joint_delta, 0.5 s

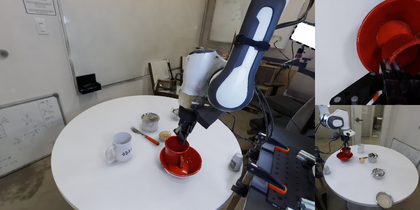R joints 5 27 3 -145 -14 174 25, 435 87 109, 2 1 -100, 6 100 2, 5. Camera 231 523 510, 55 -70 -47, -77 -64 6

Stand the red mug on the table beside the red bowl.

R451412550461524438476495
